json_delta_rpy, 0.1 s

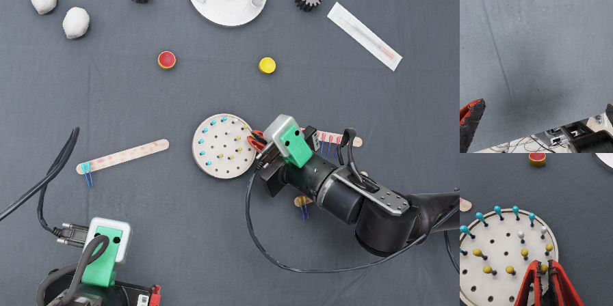R 385 -20 43, 56 53 -64, 69 -72 1, 4. L 198 193 122, 11 -23 -97, -23 -95 20, 99. Camera 300 191 719, 9 -24 -97, -3 -97 24

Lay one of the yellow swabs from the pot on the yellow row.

{"right": {"position": {"x": -0.1, "y": 0.6, "z": 3.3}, "grip": 0.00}}
